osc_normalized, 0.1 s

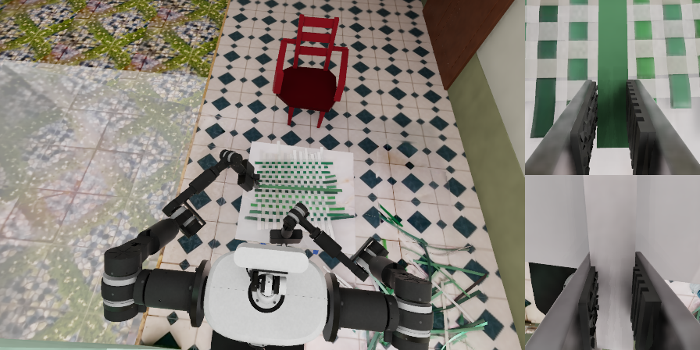R 340 -79 14, 0 0 -100, 11 -99 0, 15. L 624 83 56, -4 -53 -85, -100 -4 7, 16. Camera -126 18 1465, 50 3 -87, 9 -100 3

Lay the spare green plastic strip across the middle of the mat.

[-0.019, 0.008, 0.000, 0.001, 0.001, -0.019, 1.00, 0.000, 0.000, 0.000, 0.000, 0.000, 0.000, 1.00]
